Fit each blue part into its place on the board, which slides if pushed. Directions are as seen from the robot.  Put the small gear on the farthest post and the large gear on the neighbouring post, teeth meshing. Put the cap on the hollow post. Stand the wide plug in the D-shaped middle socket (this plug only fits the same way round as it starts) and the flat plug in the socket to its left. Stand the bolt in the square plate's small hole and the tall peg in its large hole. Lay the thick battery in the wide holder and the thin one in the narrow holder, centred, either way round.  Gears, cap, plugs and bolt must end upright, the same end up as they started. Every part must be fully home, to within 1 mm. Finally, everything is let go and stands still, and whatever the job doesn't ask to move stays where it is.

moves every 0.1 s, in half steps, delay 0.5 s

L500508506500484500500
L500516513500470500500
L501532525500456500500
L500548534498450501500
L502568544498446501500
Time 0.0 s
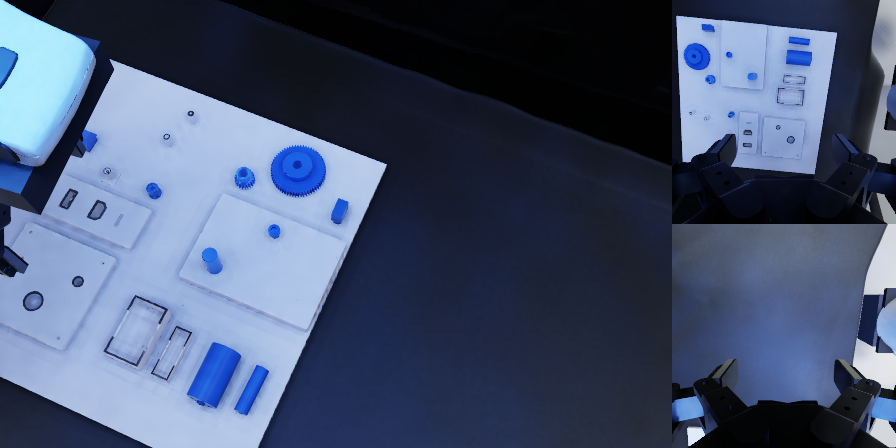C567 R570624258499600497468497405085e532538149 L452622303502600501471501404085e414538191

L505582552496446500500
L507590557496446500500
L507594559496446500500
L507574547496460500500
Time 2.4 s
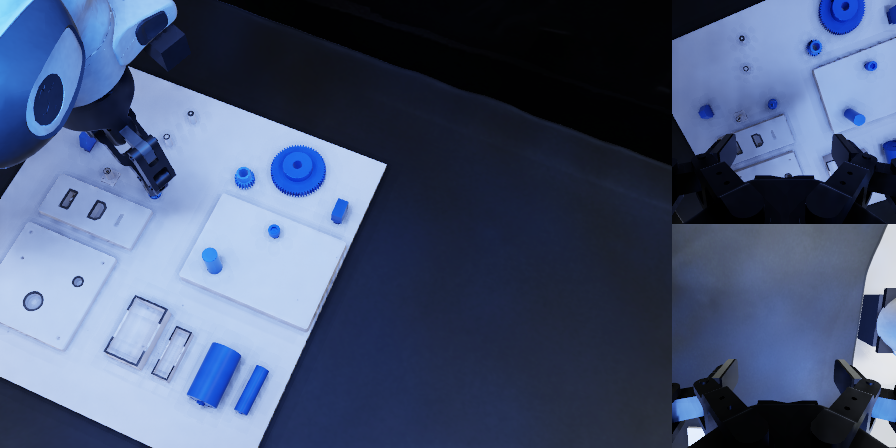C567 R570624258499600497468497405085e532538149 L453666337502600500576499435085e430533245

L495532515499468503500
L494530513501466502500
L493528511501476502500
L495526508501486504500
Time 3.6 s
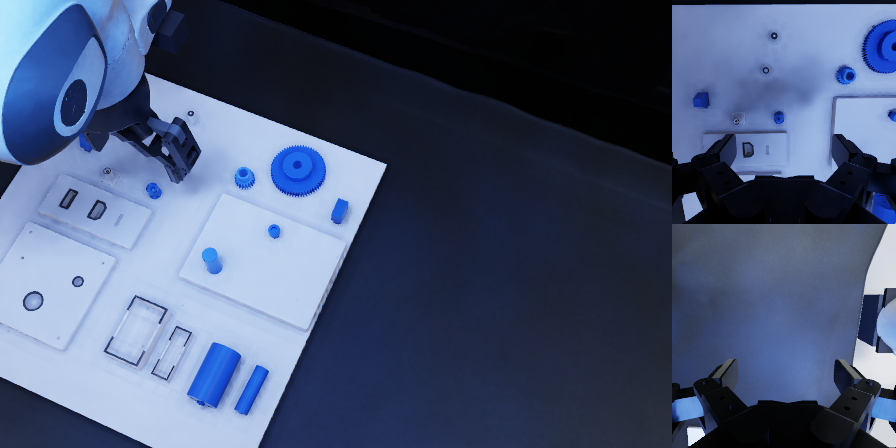C567 R570624258499600497468497405085e532538149 L453674340501600499592499460085e431536254

L501504502
hold
hold
hold
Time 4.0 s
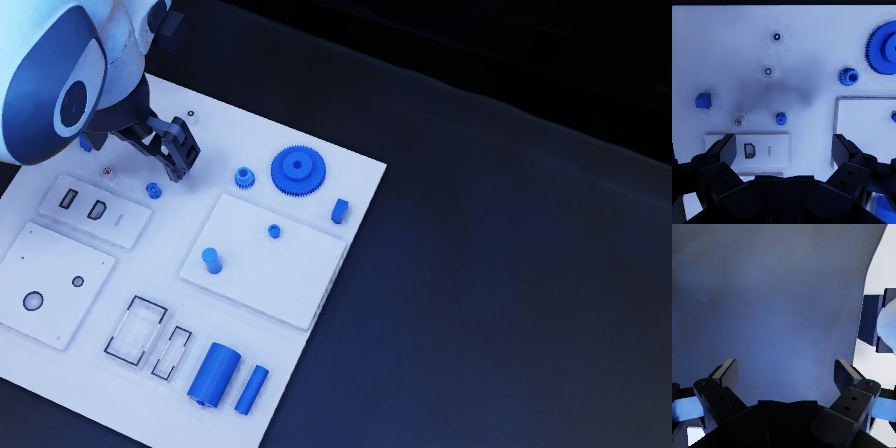C567 R570624258499600497468497405085e532538149 L452674341500600500592500460085e431536254

hold
L500506500500500500460
L500512500500500500460
L498526501500500500460
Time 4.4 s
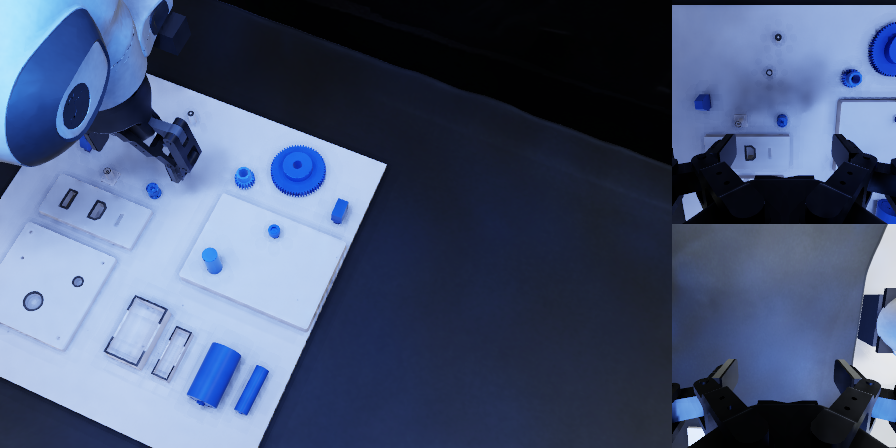C567 R570624258499600497468497405085e532538149 L453675341500600500592500461085e431536255

L497538499500500500460
L496550500497500499467
L497554499497500499476
L497546499498500501485
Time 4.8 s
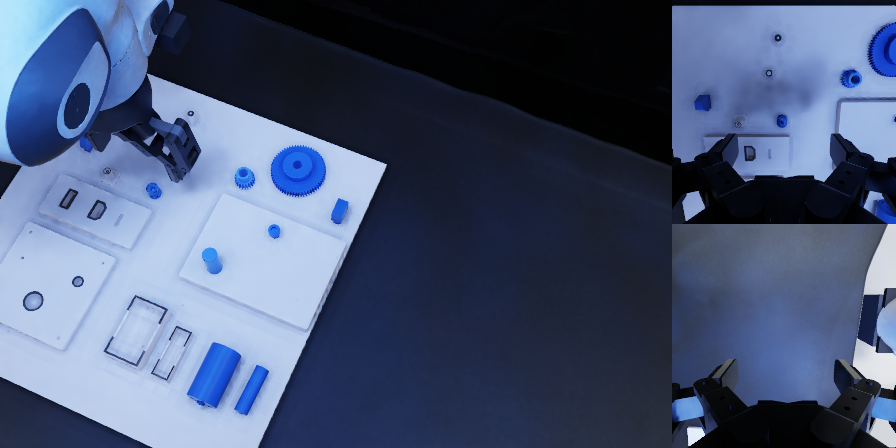C567 R570624258499600497468497405085e532538149 L453675341500600500592500461072e431537256

L499540503500500500494
L500532504
L501526504
L501520504
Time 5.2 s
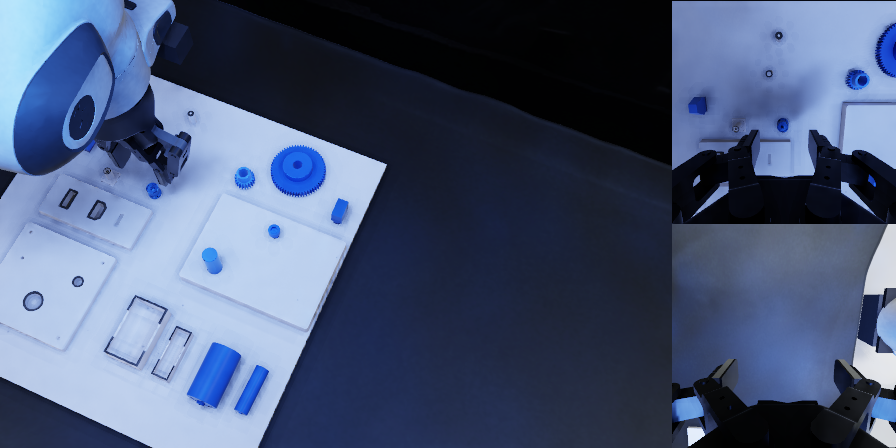C567 R570624258499600497468497405085e532538149 L452681341500600500592500461035e432538259

L501518502
L501518502
L499516503
L499514503
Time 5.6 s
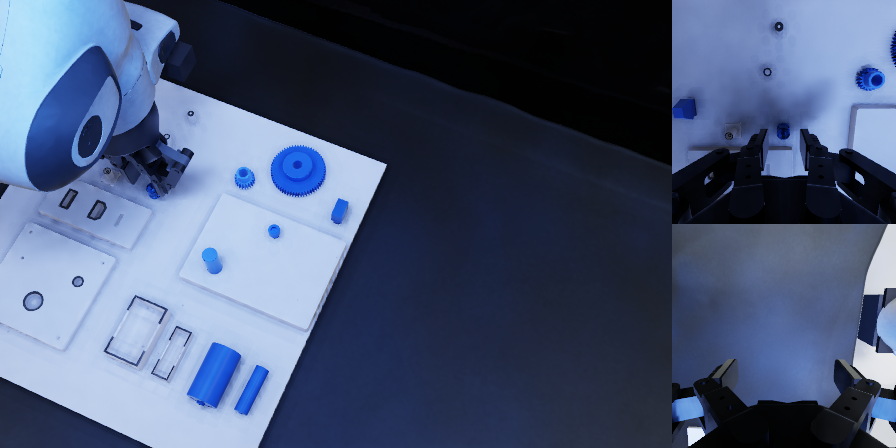C567 R570624258499600497468497405085e532538149 L452687341500600500592500461030e432541264

L499512503
L501508502
L501506502
hold
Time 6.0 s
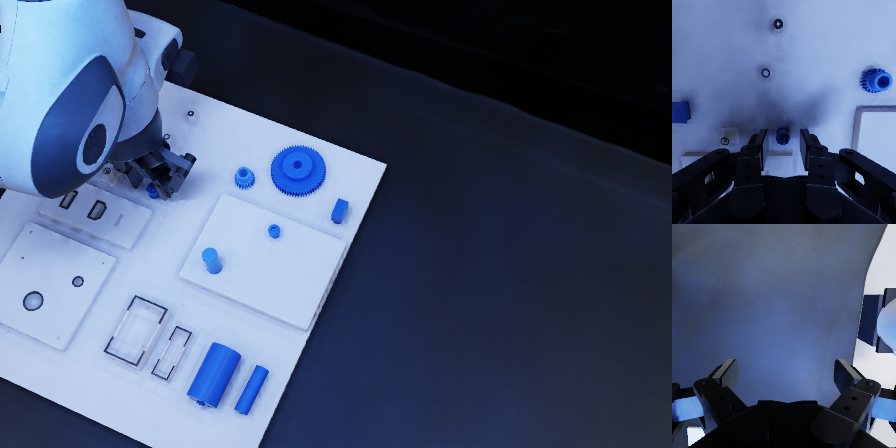C567 R570624258499600497468497405085e532538149 L452689341500600500592500461030e433542266

hold
hold
L499500503500500500470
L500500500500500500470
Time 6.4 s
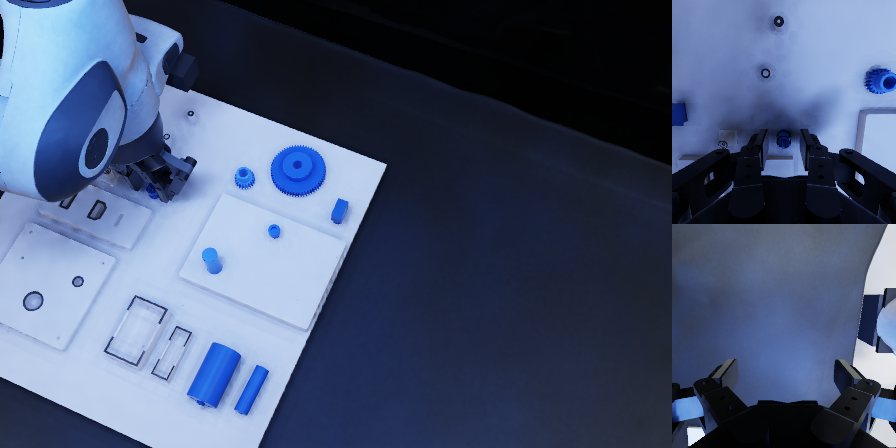C567 R570624258499600497468497405085e532538149 L452690341500600500592500461030e433542267

L500500500500500500473
L500500500500500500483
L500502500500500500488
L500502500500500500488
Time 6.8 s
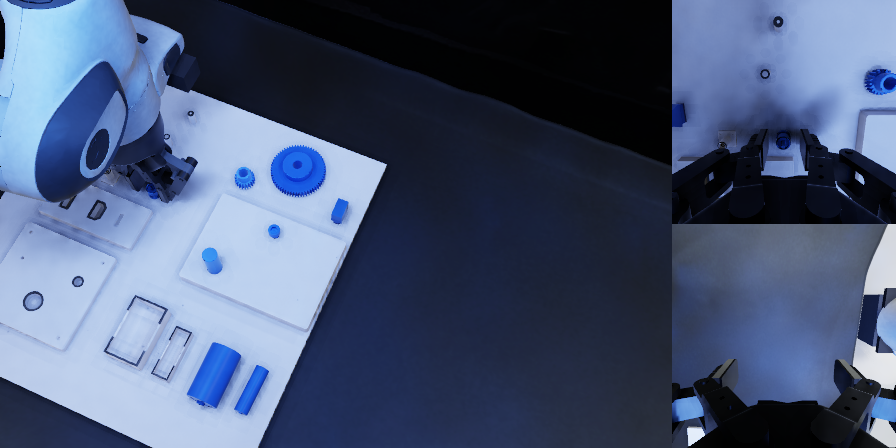C567 R570624258499600497468497405085e532538149 L452690342500600500592500461026e433543267

L500502500500500500488
hold
hold
hold
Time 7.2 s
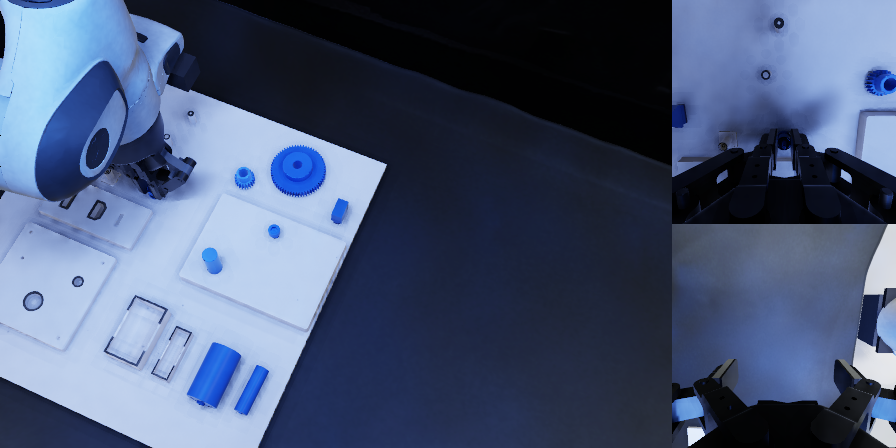C567 R570624258499600497468497405085e532538149 L452690342500600500592500461012e433542267

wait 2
L500504500
L500504500
L500504500
L500504500
L500504500
L499504498
L499504498
L499504498
L499504498
L499492498
L499478498
L497462499
L494448500
L472436506
L456432508
L453440505
L450454504
L455470500
L461478498495502498490
L471482496495502498490
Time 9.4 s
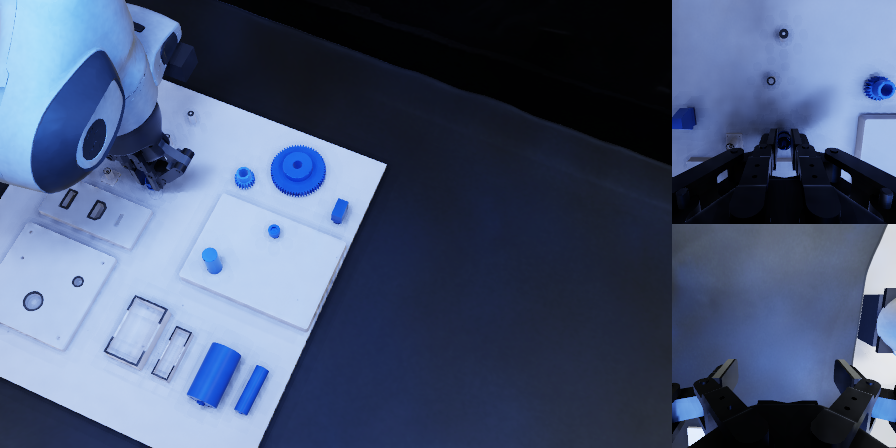C567 R570624258499600497468497405085e532538149 L449686345499600501592501462012e432541265

L479486495495502498490
L483490496497502497490
L486494497496504495490
L486498497496504495490
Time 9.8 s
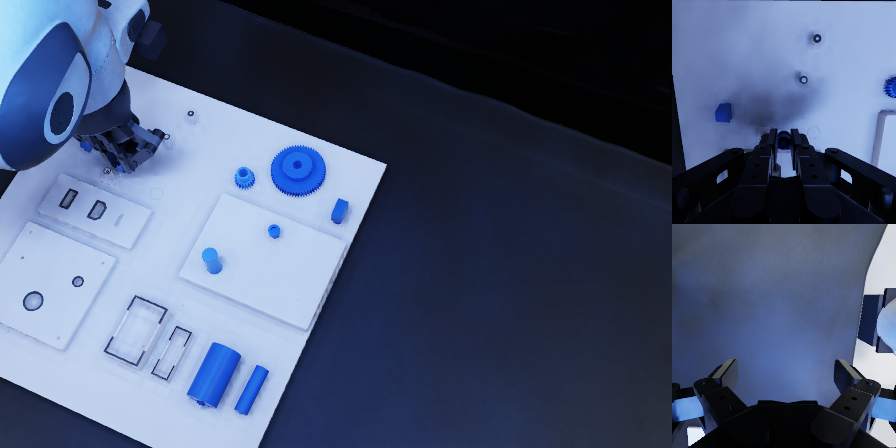C567 R570624258499600497468497405085e532538149 L443683346499600502592502462012e430540263

L488502496496502495490
L493504498
hold
hold
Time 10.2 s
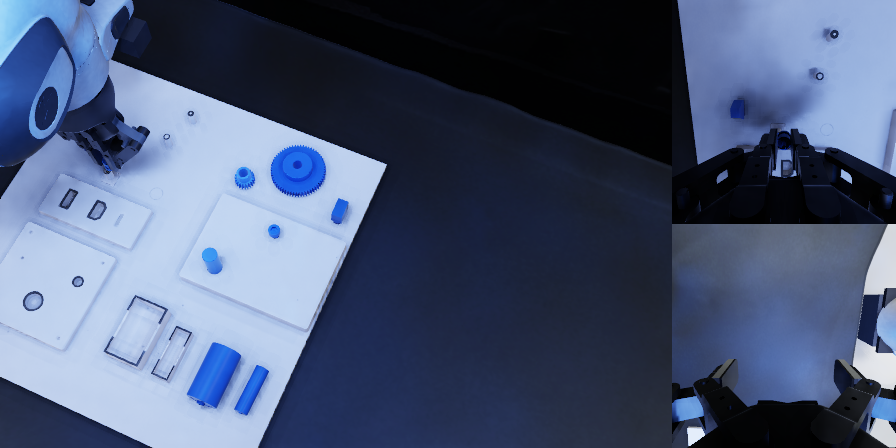C567 R570624258499600497468497405085e532538149 L441683347498600501592502462012e429540264

L500492500
L500490500
L500490500
L501492497
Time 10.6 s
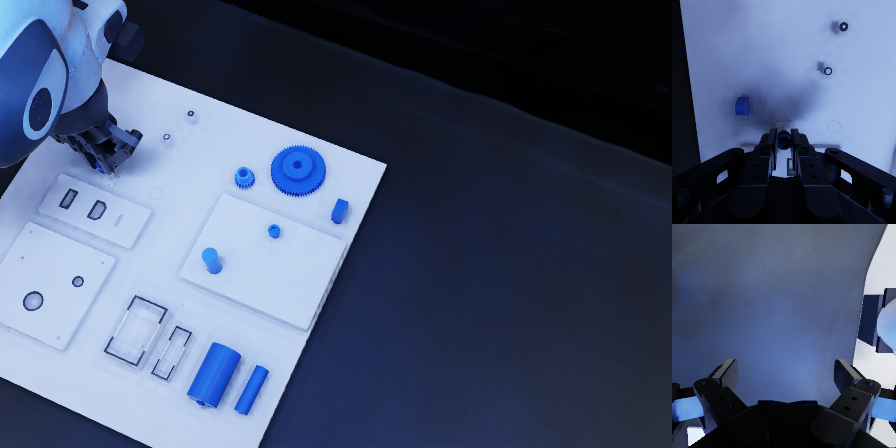C567 R570624258499600497468497405085e532538149 L439685346498600500592502462012e429541265

L502492495
L506492493
L506494493
L504494494
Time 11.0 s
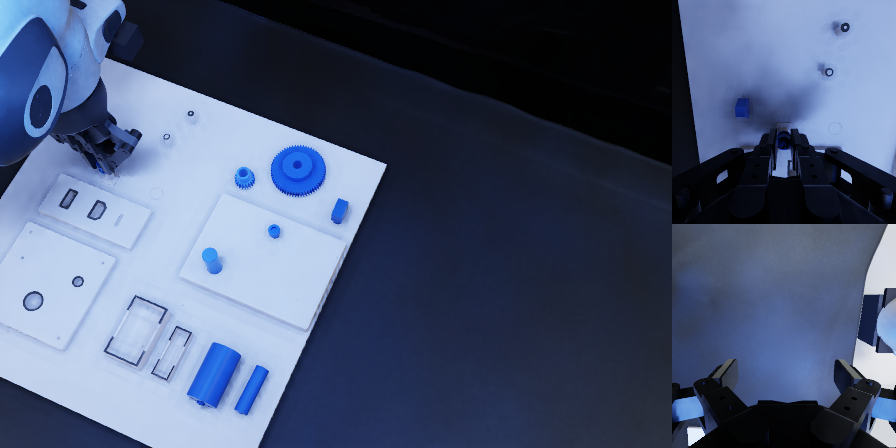C567 R570624258499600497468497405085e532538149 L439685347500600500592500461012e429541265

L500494494
L498496494
L498498494
L499500496
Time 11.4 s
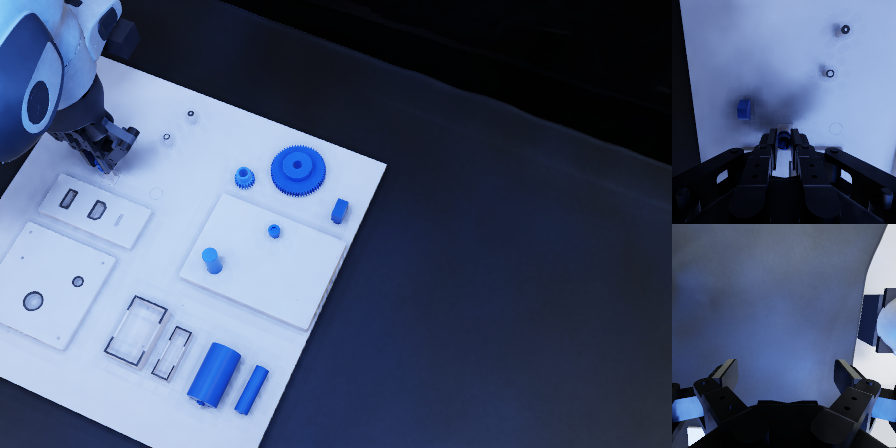C567 R570624258499600497468497405085e532538149 L439685347501600500592499461012e429541265

L499502496
L500502496
hold
hold
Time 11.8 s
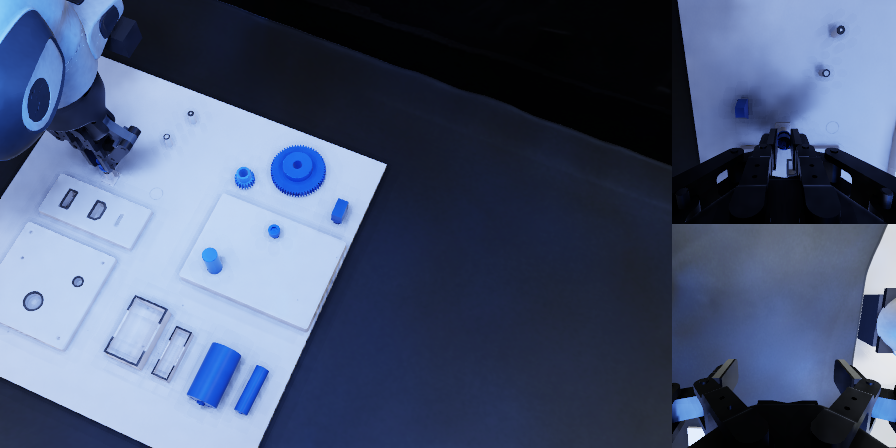C567 R570624258499600497468497405085e532538149 L439684347501600500592499461012e429541264

hold
hold
hold
L500502504
L500506506
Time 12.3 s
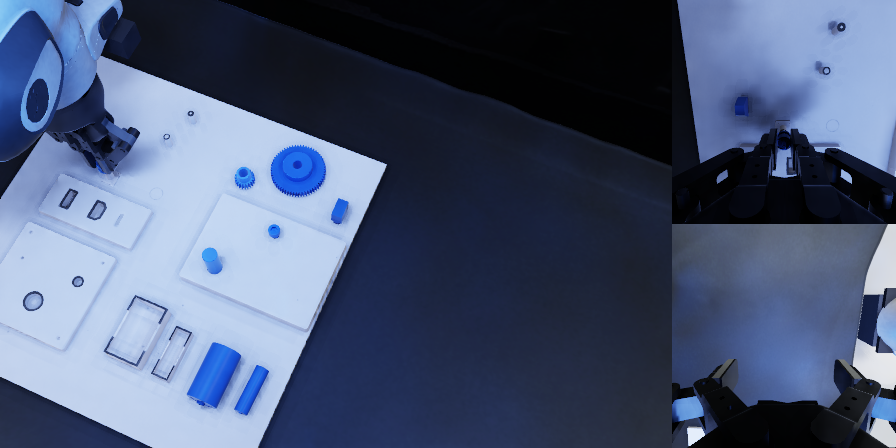C567 R570624258499600497468497405085e532538149 L439684346501600499592499461012e429541264

L500510506
L500512506
L500514506
L500516506
L501518508
L499518509
L501520508
L501520508
L501520508
L500518511
L500516511
L500516511
L500516511
L500514511
L499512509
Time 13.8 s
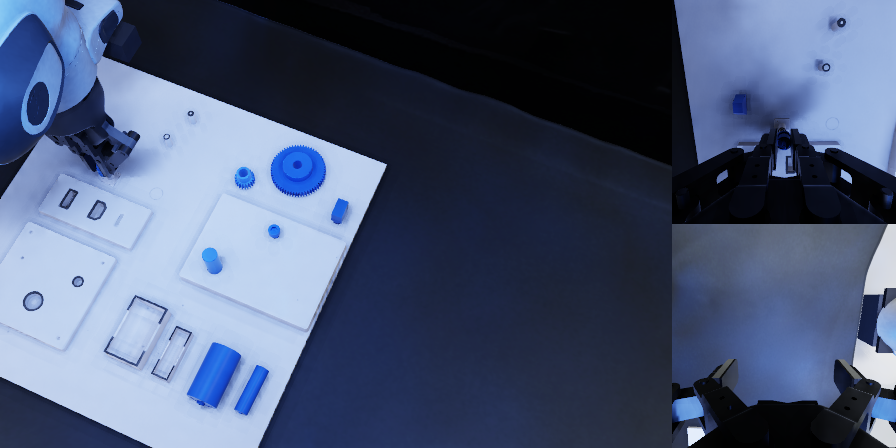C567 R570624258499600497468497405085e532538149 L439685346501600499592499461012e429541264

L500508506
L500508506
L500508504
L500506504
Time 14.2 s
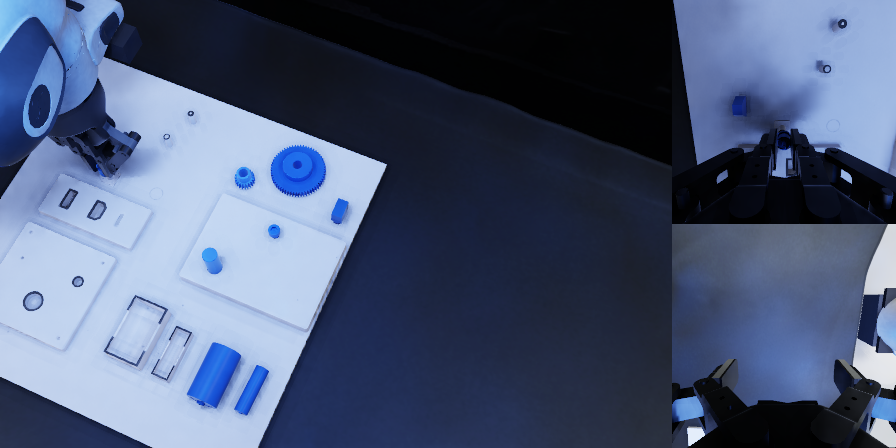C567 R570624258499600497468497405085e532538149 L439686346501600500592499461012e429541265

L500502504
hold
L501496502
L501496502
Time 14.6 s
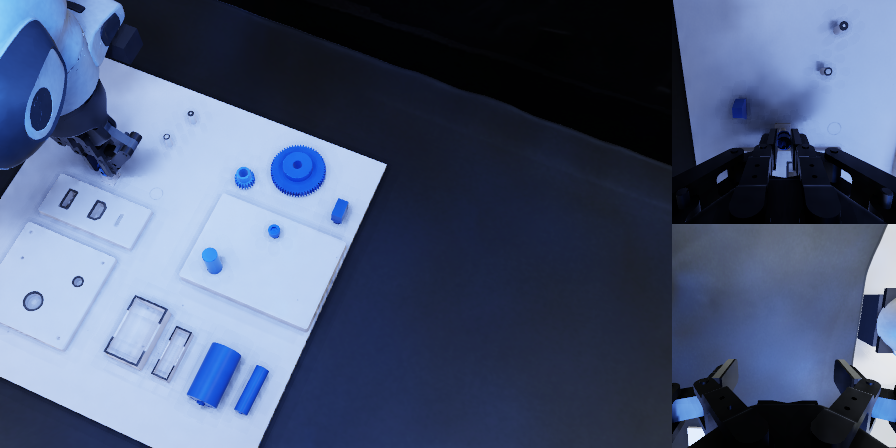C567 R570624258499600497468497405085e532538149 L439686347501600500592499461012e429541266

L501496502
L501502502
L500506500
L500510500
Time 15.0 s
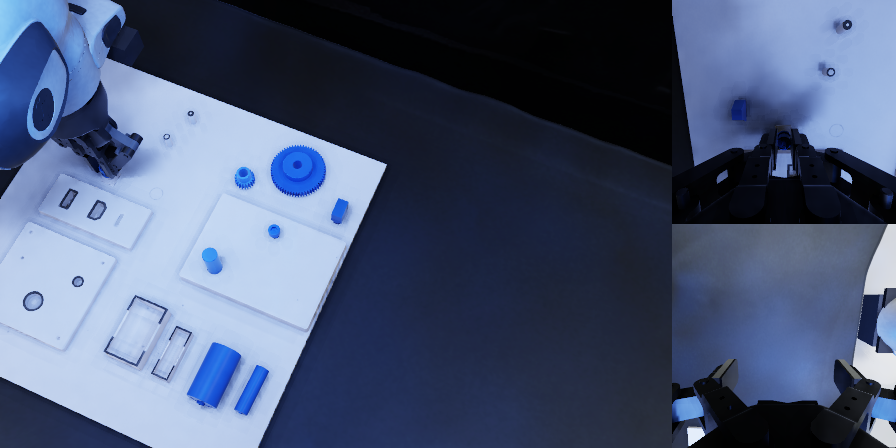C567 R570624258499600497468497405085e532538149 L439687347501600500592499461012e429542267

L500512500
L500512500
L500512500
L500512500
L500512500
L500512500
L500512500
L500512500
L500512500
L500506500501502502514
L500502500501502502514
L500500500501502502514
L500498500501500502506
L498480501
L496464501
L496450500
L496440495
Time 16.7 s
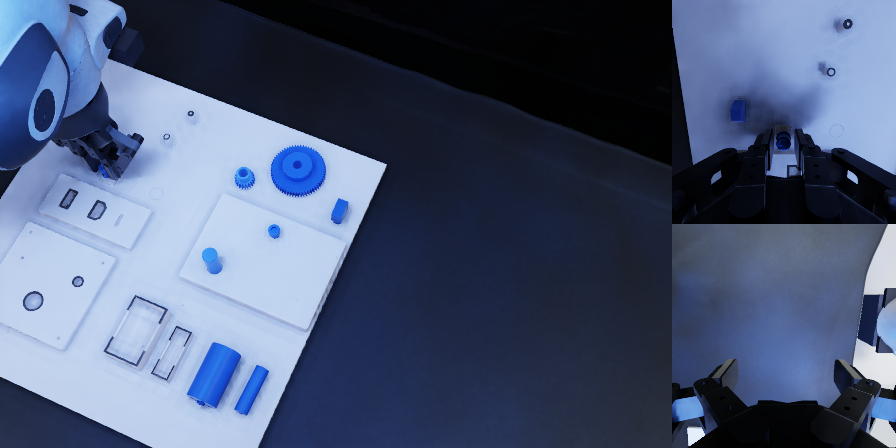C567 R570624258499600497468497405085e532538149 L439688347501600499592499461026e429542267

L496442489
L495446487
L489456493
L484464502
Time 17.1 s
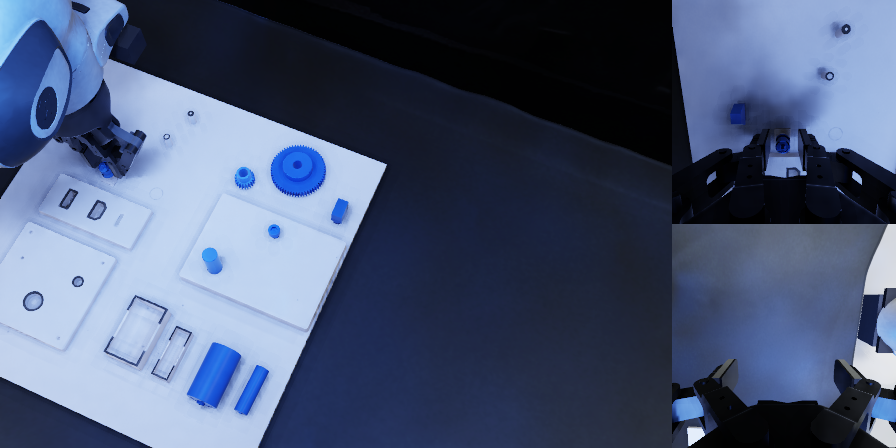C567 R570624258499600497468497405085e532538149 L440686348501600500592499461026e429542266

L472472517
L465480526
L466486528
L469498525
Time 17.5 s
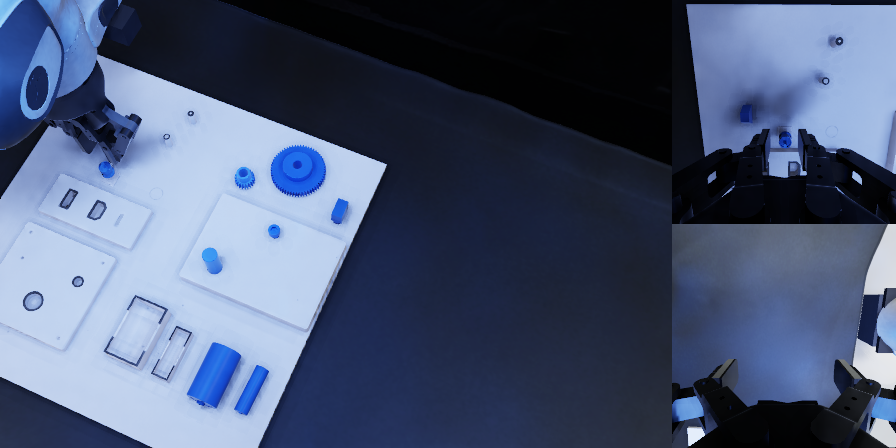C567 R570624258499600497468497405085e532538149 L439681349501600501592500461026e429540263

L474508521496504500500
L478514517496504500500
L481514512496504500500
L486514508496504500500
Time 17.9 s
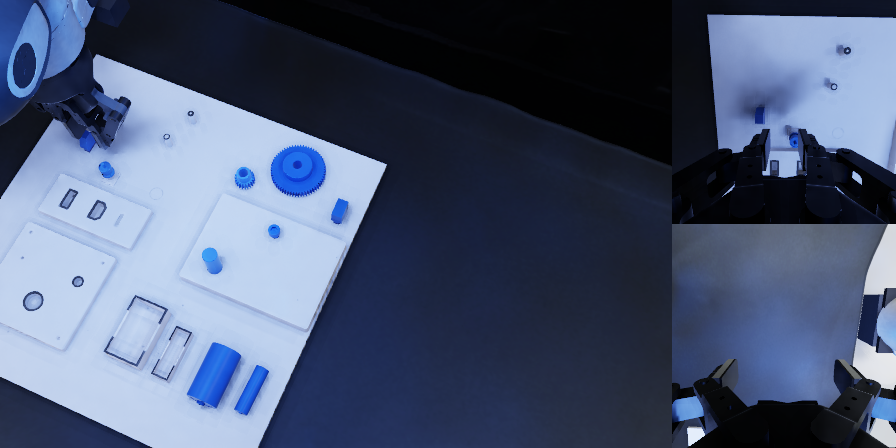C567 R570624258499600497468497405085e532538149 L436678353500600502593501462026e428540264

L487512505
L489512504
L490508502
L490506502
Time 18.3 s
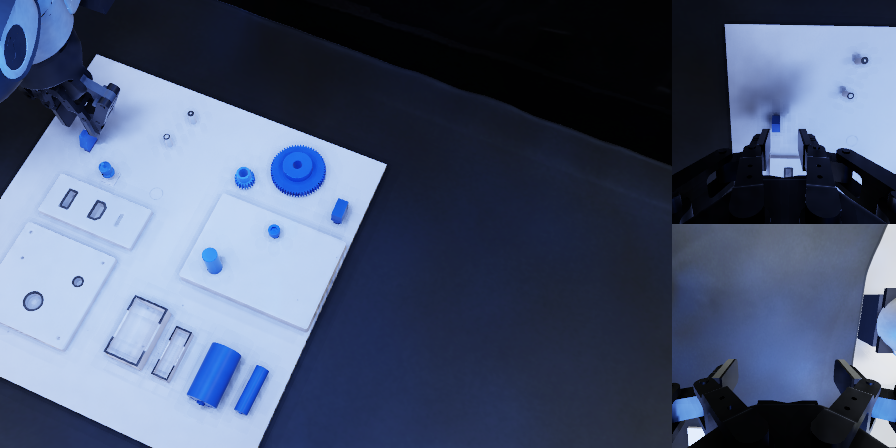C567 R570624258499600497468497405085e532538149 L433680356500600501593501462026e428542266

L489506500
L491502499
L491500499
L492498501
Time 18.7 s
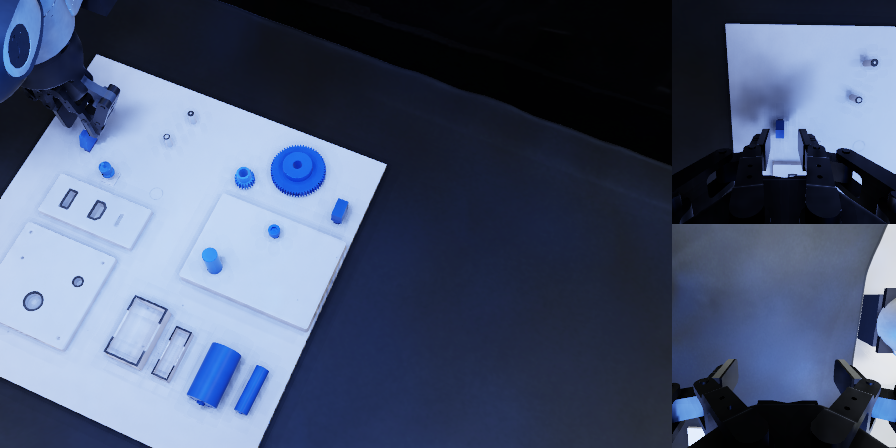C567 R570624258499600497468497405085e532538149 L433682357500600500593500462026e428543268

L492496501
L492496501
L492496501
L496498500
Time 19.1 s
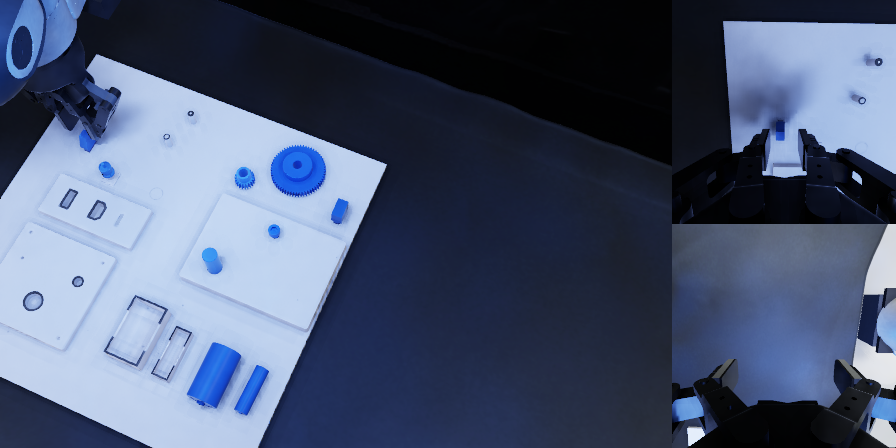C567 R570624258499600497468497405085e532538149 L433683357500600499593500462026e427544269

hold
hold
L504498499
L504498499
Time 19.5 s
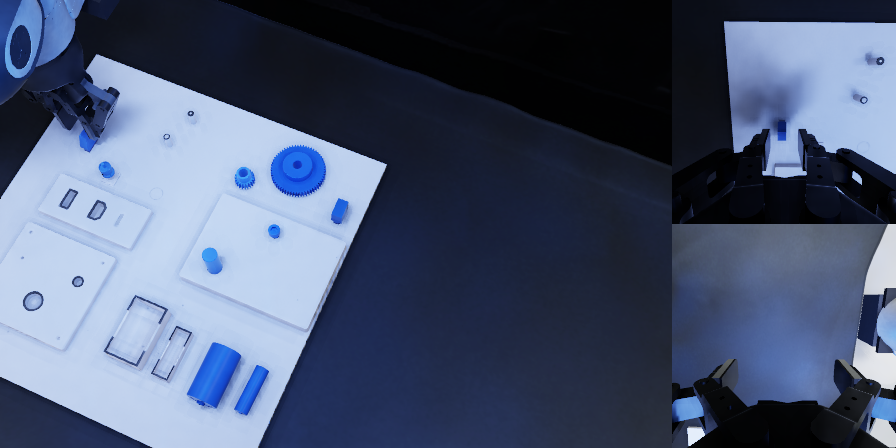C567 R570624258499600497468497405085e532538149 L432683357500600500592500461026e427544269

L504498499
L504498499
L504498499
L504498499
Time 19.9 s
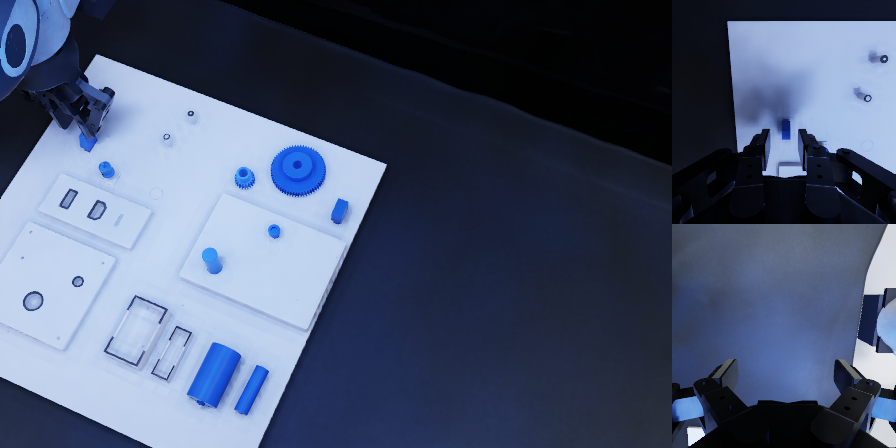C567 R570624258499600497468497405085e532538149 L431683357500600500592500461026e427544269

hold
hold
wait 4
L499504498
L499510498
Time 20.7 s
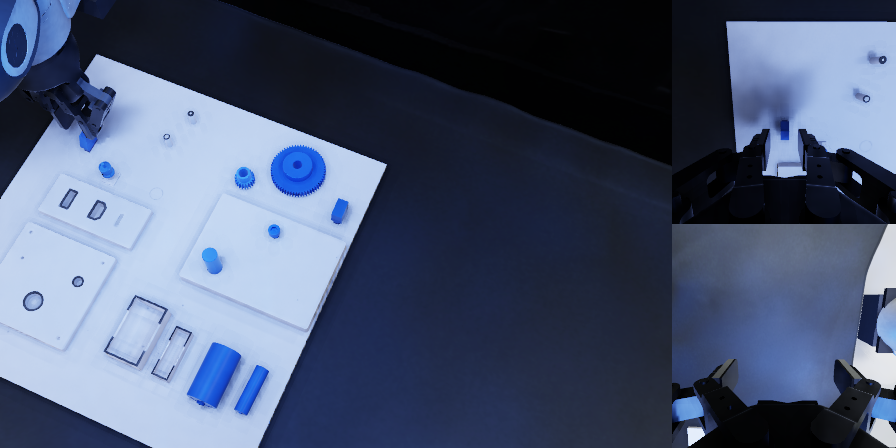C567 R570624258499600497468497405085e532538149 L432683357500600499592500461026e427544270

L499516498
L499522498
L499528498
L500528500
L500530500
L501532502
L499530503
L499526503
L500522504
L500516504
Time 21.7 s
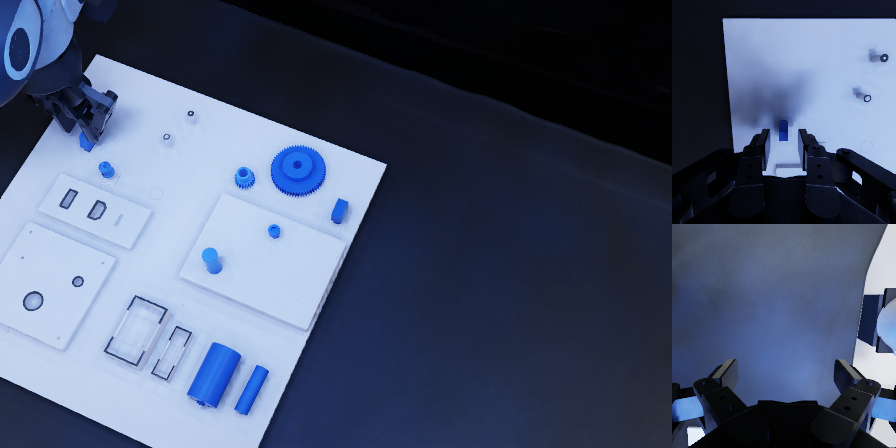C567 R570624258499600497468497405085e532538149 L432685357500600499592499461026e427545271

L500514504
L500514504
L500514504
L500512504
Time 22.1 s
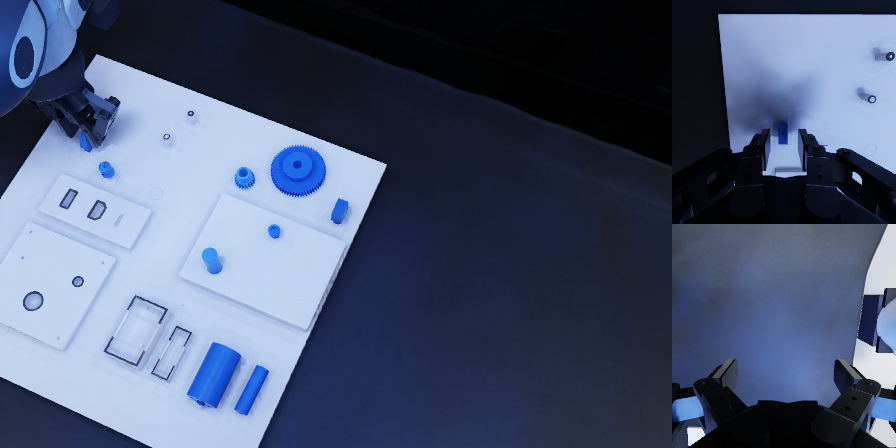C567 R570624258499600497468497405085e532538149 L432687356500600499592499461026e427545272

L499510503
L499504503
hold
hold
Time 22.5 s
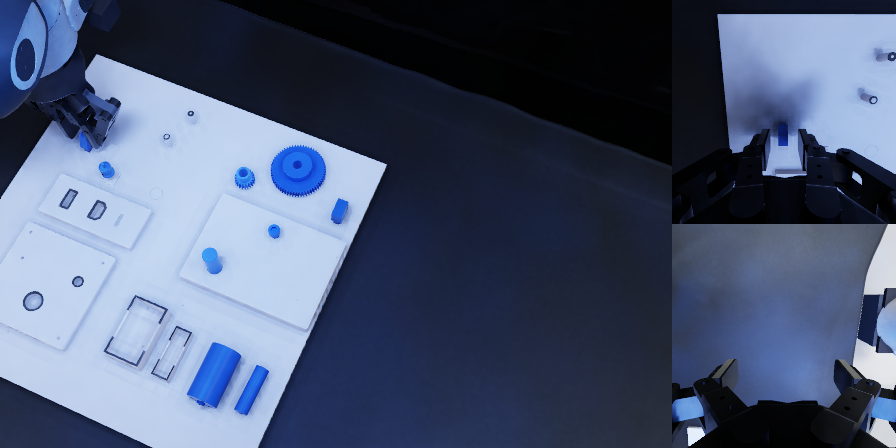C567 R570624258499600497468497405085e532538149 L432688357500600499592500461026e427546272

L499498503
hold
hold
hold
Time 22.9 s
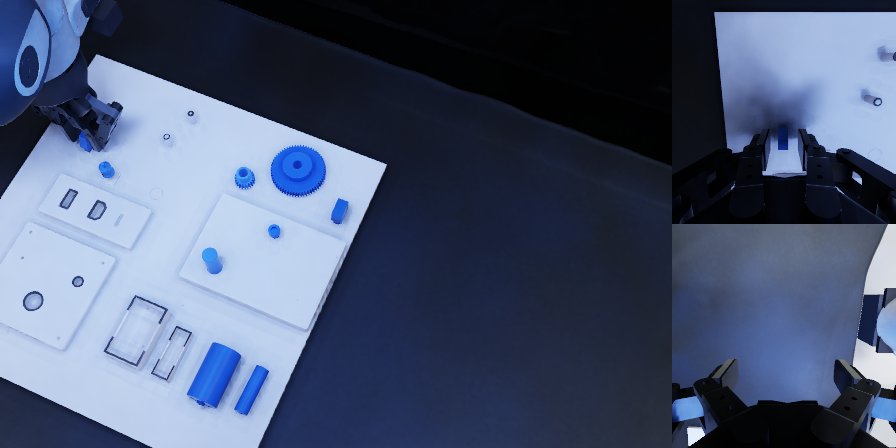C567 R570624258499600497468497405085e532538149 L432689357500600499592500461026e427546273

L499500498500500500473
L499500498500500500473
L499500498500500500477
L499500498500500500486
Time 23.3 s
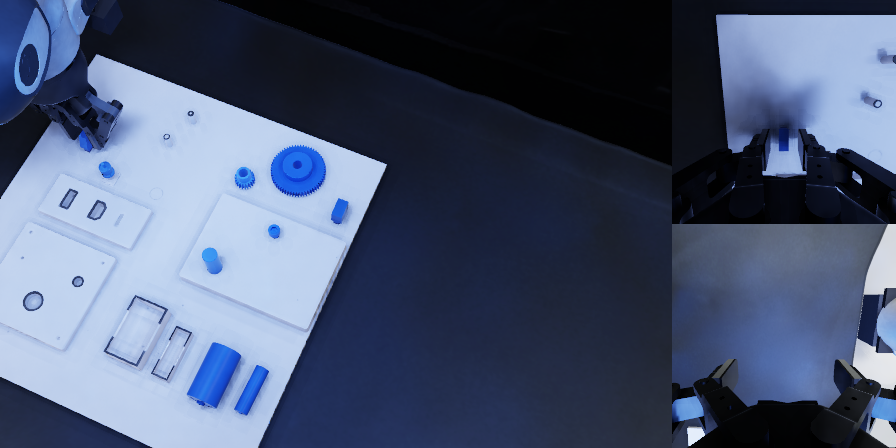C567 R570624258499600497468497405085e532538149 L432689357500600500592500461026e427546273

L499500498500500500491
L499500498500500500491
L499500498500500500491
hold
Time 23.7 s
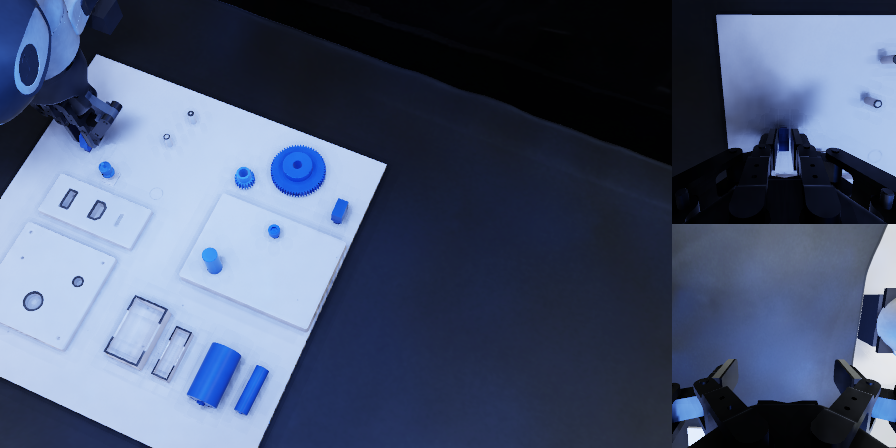C567 R570624258499600497468497405085e532538149 L432689357500600500592500461009e427546273

hold
hold
hold
L499502498
L499504498
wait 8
L500490500
L500476500
L500460496
L500444494
L495428470
L492418445
L489432419
L486448407
L488464411
L489482425
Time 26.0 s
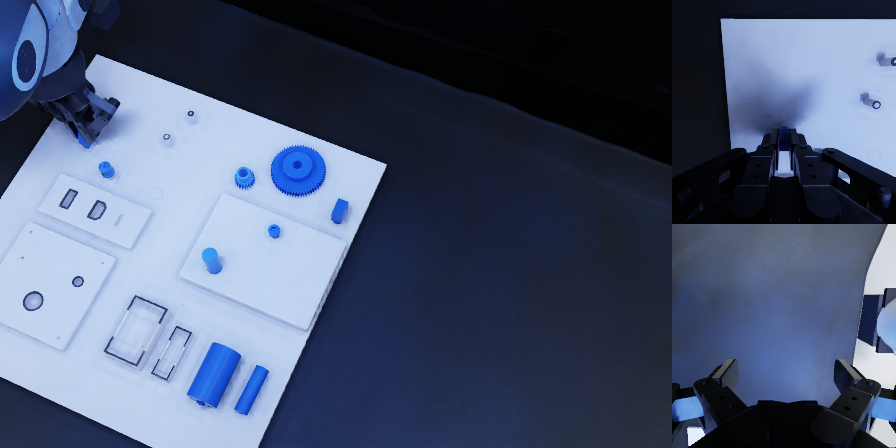C567 R570624258499600497468497405085e532538149 L432686358500600501592500461009e427545270

L491494443
L495500457
L497500469
L497500480
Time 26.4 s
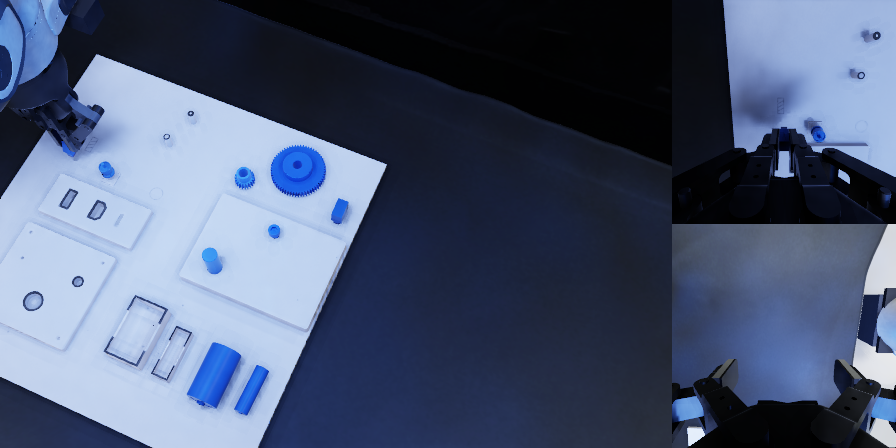C567 R570624258499600497468497405085e532538149 L430680348500600500592500461009e427540263

L498498488
L499500492
L500502494
L499504496
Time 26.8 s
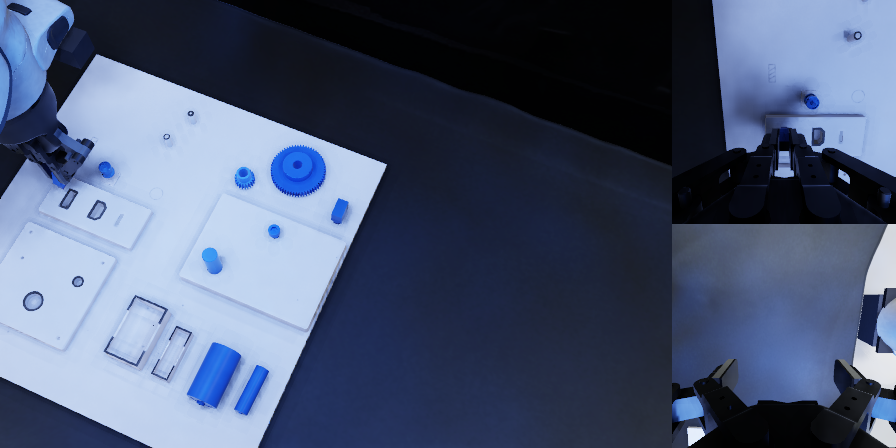C567 R570624258499600497468497405085e532538149 L429683340500600499592499461009e426538259

L499506498
L500504500
hold
L500498504
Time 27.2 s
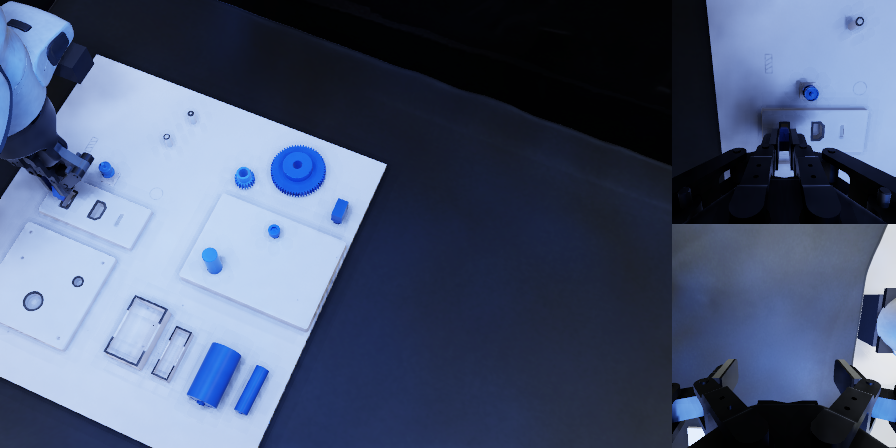C567 R570624258499600497468497405085e532538149 L429684339500600499592500461009e426538260

L500496504
L500494504
L500494504
L501494502
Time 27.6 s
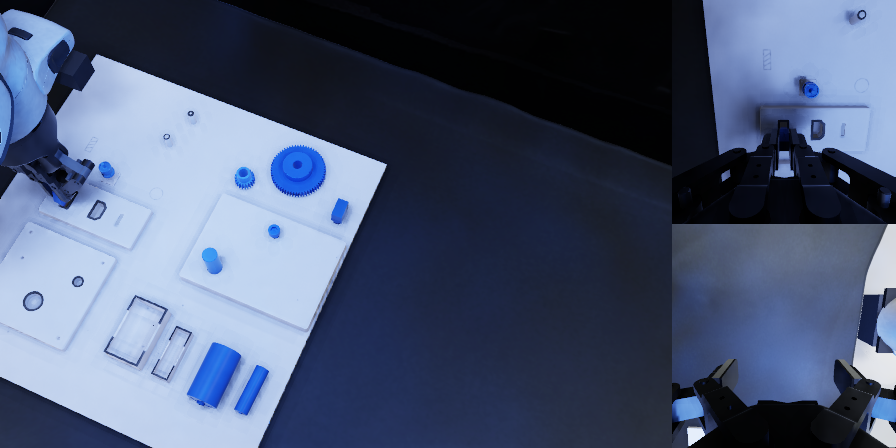C567 R570624258499600497468497405085e532538149 L429685338500600499592500461009e426538260

L501496502
L501496502
L501496502
L501496502
L501496502
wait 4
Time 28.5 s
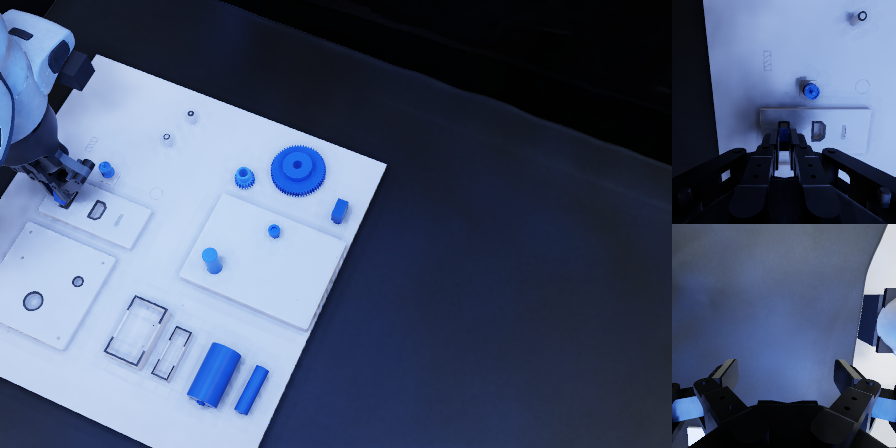C567 R570624258499600497468497405085e532538149 L429685339500600500592500461009e426538260

hold
L499502498498498501491
L500506500
L500508500
L500510500
L500512500
L500514500
L500516500
L500518500
L502520499
L502520499
L501518502
L501516504
L501514504
L501514504
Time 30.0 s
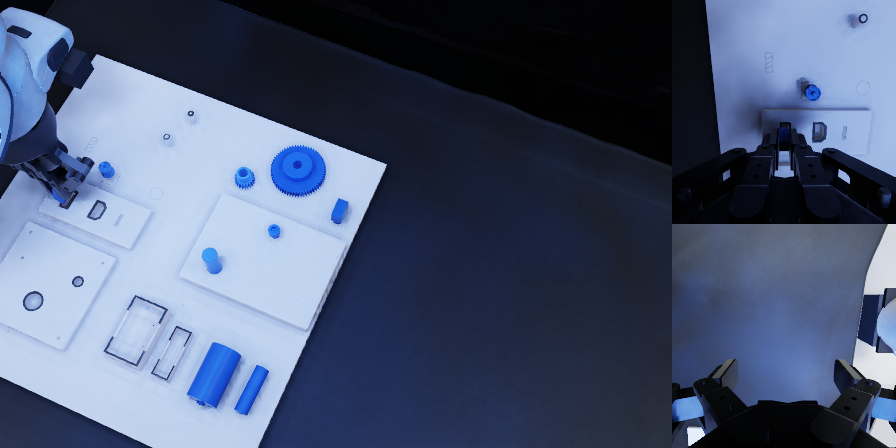C567 R570624258499600497468497405085e532538149 L428685339500600500592500461009e426538260

L501514504
L502512506
L502510506
L503506507
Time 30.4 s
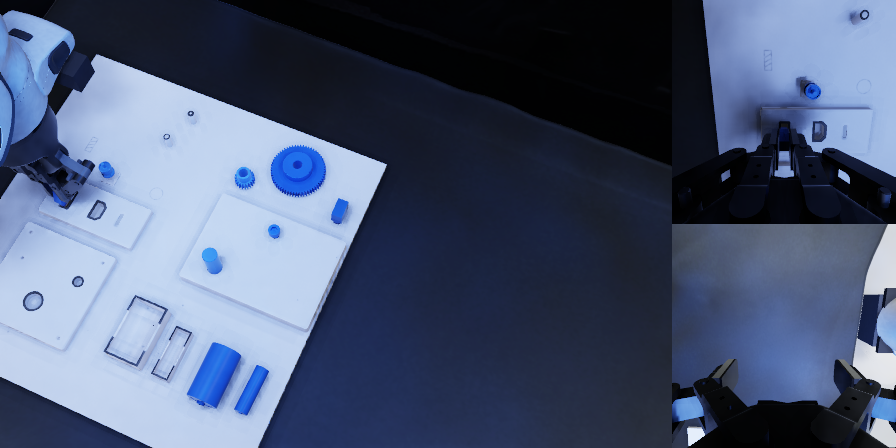C567 R570624258499600497468497405085e532538149 L428686338500600499592499461009e426539261

L502506506
L501506504
L501506502
L500506500
L498500501
